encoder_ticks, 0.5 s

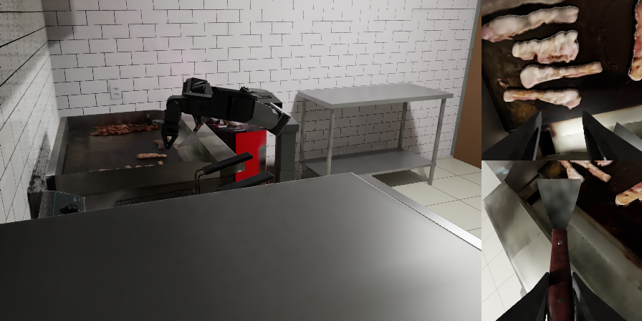R joints -96 21 74 -123 -118 -43 48, 430 86 489, 10 70 -71, 85 -44 -31, 24. L joints 124 -55 -116 100 110 39 -78, 570 324 467, 19 -1 -98, -3 -100 1, 44. Torso joints 100. Base. Camera 514 1983 995, -14 -93 -34, -99 14 0
955,2288,2891,651,703,1563,2597,24,3459,1419,731,3187,3296,2490,1156,44,100,0,0,2048

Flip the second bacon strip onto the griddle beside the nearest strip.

1000,2192,2874,708,728,1530,2605,0,3445,1419,717,3177,3304,2536,1153,45,100,0,0,2049
